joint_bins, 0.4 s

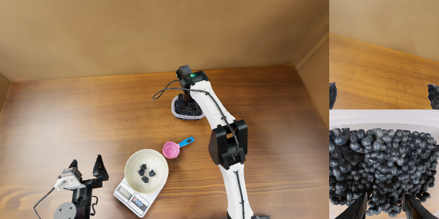R joints 15 141 130 -75 5 22, 483 -137 81, 9 -7 -99, -13 -99 5, 32. L joints 4 2 2 -5 2 -14, 246 258 195, 100 3 -8, 5 -97 25, 88. Camera 71 -4 865, 47 -2 -88, -7 -100 -1

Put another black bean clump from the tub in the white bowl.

127 129 119 140 128 127 89 128 128 128 128 128 128 255
